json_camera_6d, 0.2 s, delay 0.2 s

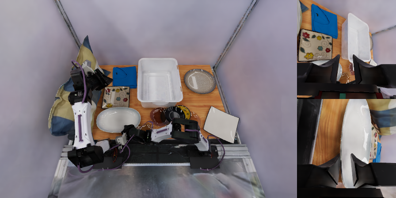R -160 209 960, -81 -7 59, -14 -94 -30, 30. L -232 -106 796, 32 -52 79, 79 -31 -52, 35. Camera 963, 1 -51 -86
{"right": {"position": [-0.160, 0.209, 0.960], "rotation": [-0.575, 0.323, -0.752, -0.137, -0.944, -0.301], "gripper": 0.030}, "left": {"position": [-0.232, -0.106, 0.796], "rotation": [-0.519, -0.794, -0.317, 0.795, -0.311, -0.521], "gripper": 0.035}}

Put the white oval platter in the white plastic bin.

{"right": {"position": [-0.163, 0.209, 0.960], "rotation": [-0.571, 0.310, -0.760, -0.137, -0.949, -0.285], "gripper": 0.000}, "left": {"position": [-0.231, -0.106, 0.796], "rotation": [-0.518, -0.794, -0.317, 0.794, -0.310, -0.522], "gripper": 0.034}}
